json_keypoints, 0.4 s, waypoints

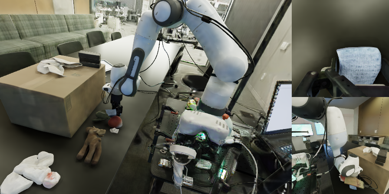R 520 -74 11, 0 0 -100, -75 66 0, 74. Camera 199 652 664, 15 -83 -53, -95 -28 16
{"arm": {"points": [520.1, -73.4, 131.1, 555.3, -104.6, 11.1, 484.7, -42.7, 11.0]}}

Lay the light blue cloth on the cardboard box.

{"arm": {"points": [519.2, -73.0, 133.1, 533.8, -86.2, 13.1, 504.4, -60.4, 13.1]}}
